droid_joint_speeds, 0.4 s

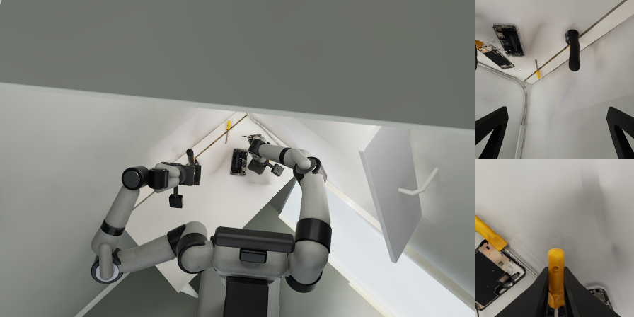R joints -78 1 -102 -61 -107 -52 8, 452 -28 56, 15 -10 -98, -90 40 -17, 13. L joints 48 78 110 -140 23 -67 -91, 274 247 319, 54 -4 -84, 1 100 -4, 89. Camera -149 34 1245, 47 3 -88, 10 -99 2

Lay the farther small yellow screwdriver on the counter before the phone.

[-0.05, 0.05, -0.04, -0.45, -0.13, 0.01, 0.01, 1.00, 0.00, 0.00, 0.00, 0.00, 0.00, 0.00, 0.00, 0.01]
